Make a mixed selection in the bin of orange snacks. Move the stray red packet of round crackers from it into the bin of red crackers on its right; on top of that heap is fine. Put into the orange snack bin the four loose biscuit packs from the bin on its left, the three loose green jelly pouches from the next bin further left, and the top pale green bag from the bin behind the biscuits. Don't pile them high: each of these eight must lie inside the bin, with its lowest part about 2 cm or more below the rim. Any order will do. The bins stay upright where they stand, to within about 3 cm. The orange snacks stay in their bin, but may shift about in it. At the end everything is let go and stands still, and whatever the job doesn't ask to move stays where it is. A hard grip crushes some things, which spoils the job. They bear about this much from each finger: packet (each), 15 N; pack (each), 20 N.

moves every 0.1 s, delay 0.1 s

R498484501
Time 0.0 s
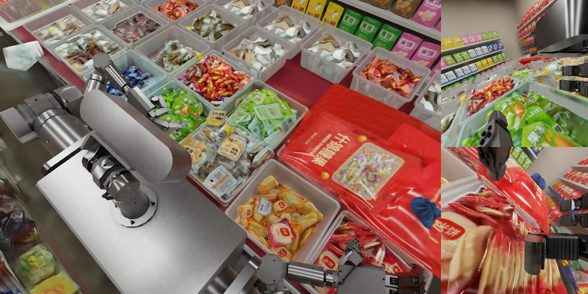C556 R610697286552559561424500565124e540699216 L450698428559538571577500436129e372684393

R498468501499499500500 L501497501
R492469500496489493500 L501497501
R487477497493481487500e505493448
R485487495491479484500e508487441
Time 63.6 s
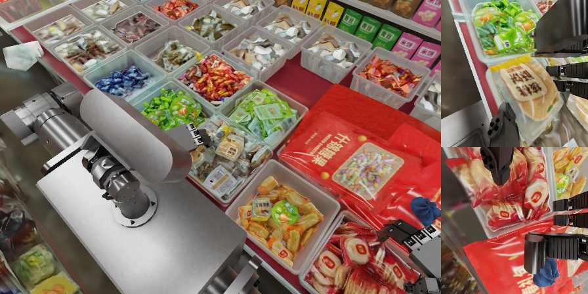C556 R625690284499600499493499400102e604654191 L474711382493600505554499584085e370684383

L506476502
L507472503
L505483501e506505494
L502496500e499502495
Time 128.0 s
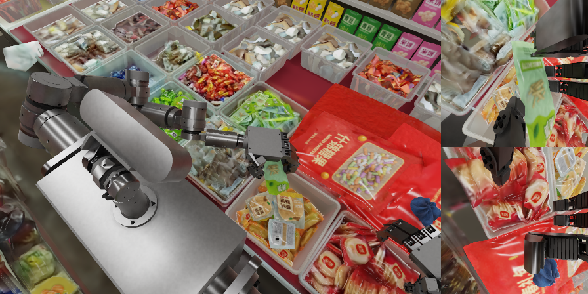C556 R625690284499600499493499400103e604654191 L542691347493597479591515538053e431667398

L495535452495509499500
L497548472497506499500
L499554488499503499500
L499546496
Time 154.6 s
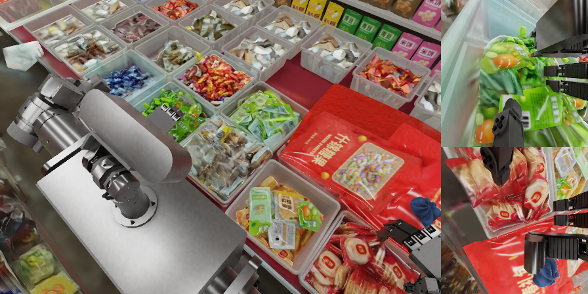C556 R625690284499600499493499400103e604654191 L445729424487596524519479596064e379669408

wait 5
L501497504503501496516
L502494507505501493516
L503493510504500496524
L504493512503498498518
L505494514501498499523
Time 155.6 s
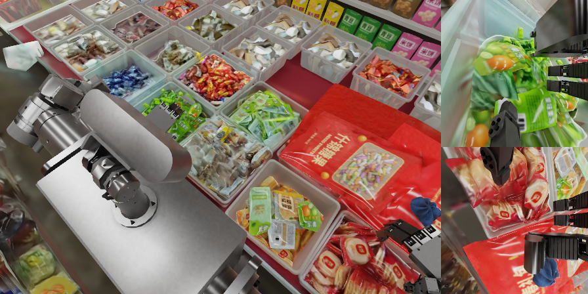C556 R625690284499600499493499400103e604654191 L446726427493596529517473595086e379668408

L505494516499499500517
L505495516498499501527
L505495516498498501521
L505496514498499501511
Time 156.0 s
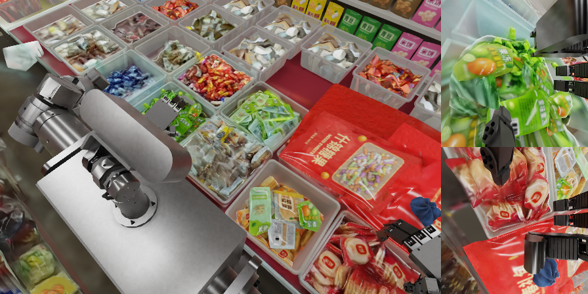C556 R625690284499600499493499400103e604654191 L448724433493596526516475596113e379665410

L505498512
L502499507
L500499502
hold
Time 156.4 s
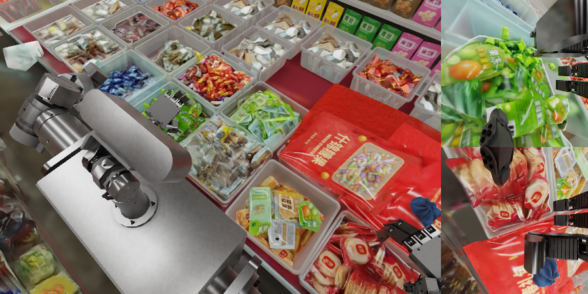C556 R625690284499600499493499400103e604654191 L450723436493597525515476596120e380663412

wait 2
L501491499499496498500
L502482497498492496500
L504486492497484491495
L506494488495477487495
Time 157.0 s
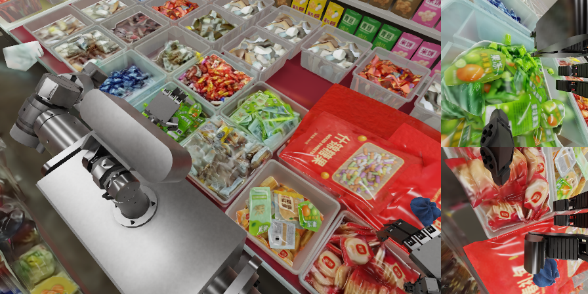C556 R625690284499600499493499400103e604654191 L450718436495597523501477597119e383666410

L506502486494476487491
L506505488495478488492
L505506490496484491500
L504505491497488493500
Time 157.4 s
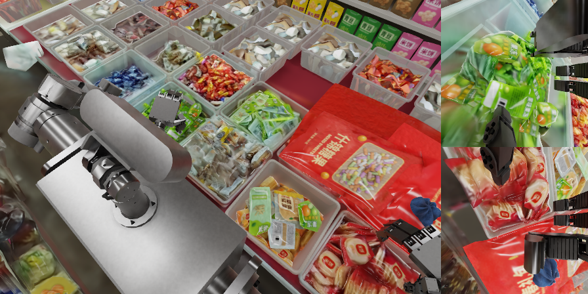C556 R625690284499600499493499400103e604654191 L452720431506599516468487594110e393677402

L502502495499494496500e503512486
L501501498e497507492
hold
hold
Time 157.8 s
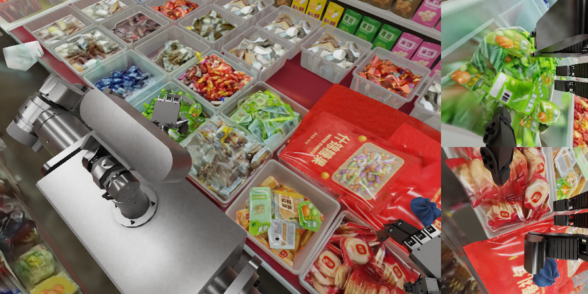C556 R625690284499600499493499400103e604654191 L453721429509598515463489592110e395680398

hold
L500507500500503502500
L499516499499505503500
L499516499499503502500
L499512500
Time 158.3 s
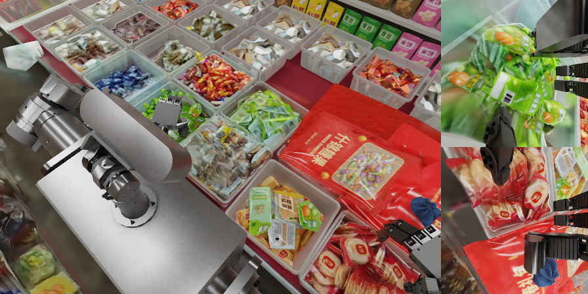C556 R625690284499600499493499400103e604654191 L454724429509599514467490594108e394681398

L499510500
L499511500e496506491
L498511501e495506492
L498510501
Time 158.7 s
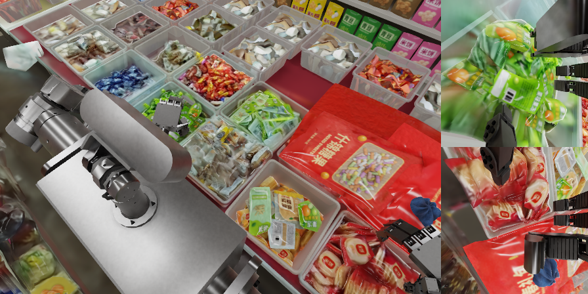C556 R625690284499600499493499400103e604654191 L454725429511598515467490594104e393681396

L498510502
L498510502
L498510502
L498510502
L498510502
L498510502
L498510502
L498510502
L498510502
L498510502
L498510502
L495500502501503504507
L492491502501506507507
L485489501502513512510
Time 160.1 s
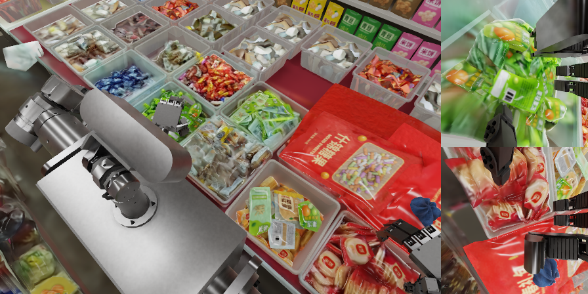C556 R625690284499600499493499400103e604654191 L453724429506599515472488595109e390679398

L481492500503520516507
L480498501504520516508
L483503501503517513507
L489508501502510508505
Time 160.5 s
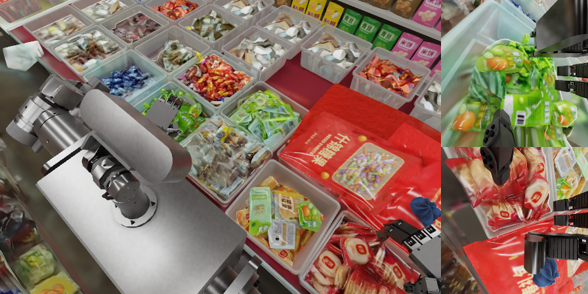C556 R625690284499600499493499400103e604654191 L445724429488597520502480598117e380671405

L494512500501506504500
L497512500500503502500
L499511500
L500506500
